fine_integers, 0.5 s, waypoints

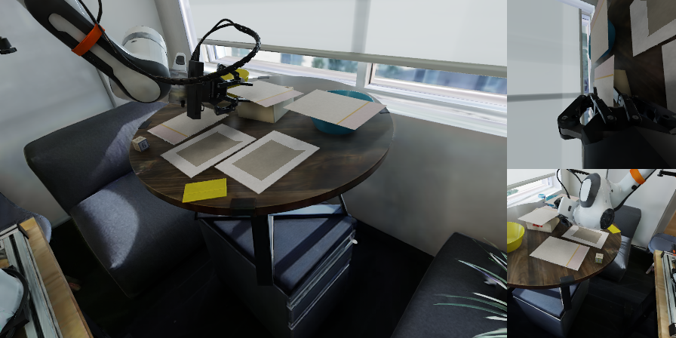R 719 -12 94, 86 -42 -29, -31 2 -95, 42. Camera 232 -584 382, 51 62 -60, 71 -69 -11
71924,-1165,9449,-12414,17536,-14017,4161

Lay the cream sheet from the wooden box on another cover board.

72508,-1191,11189,-12645,17770,-13869,4152
